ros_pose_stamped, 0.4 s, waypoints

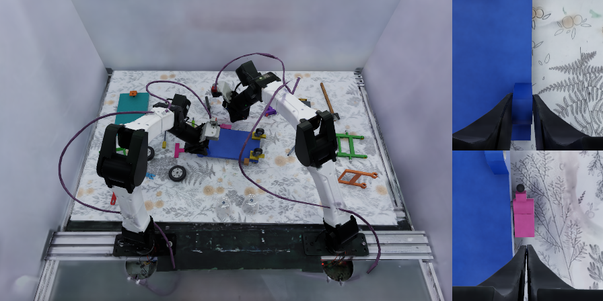R 443 21 83, 9 62 -78, 99 -17 -3, 0. L 321 115 54, -9 -70 -70, -99 14 -1, 14. Camera -194 36 937, 50 1 -86, 0 -100 -1
right_pose: {position: {x: 0.4434, y: 0.0210, z: 0.0825}, orientation: {x: -0.724, y: -0.606, z: -0.245, w: 0.222}}
right_gripper: {position: 0.0000}
left_pose: {position: {x: 0.3213, y: 0.1147, z: 0.0543}, orientation: {x: 0.604, y: -0.698, z: 0.257, w: 0.286}}
left_gripper: {position: 0.0144}

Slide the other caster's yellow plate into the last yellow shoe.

right_pose: {position: {x: 0.4426, y: 0.0261, z: 0.0771}, orientation: {x: -0.719, y: -0.615, z: -0.243, w: 0.214}}
left_pose: {position: {x: 0.3213, y: 0.1147, z: 0.0543}, orientation: {x: 0.601, y: -0.702, z: 0.252, w: 0.287}}
left_gripper: {position: 0.0000}
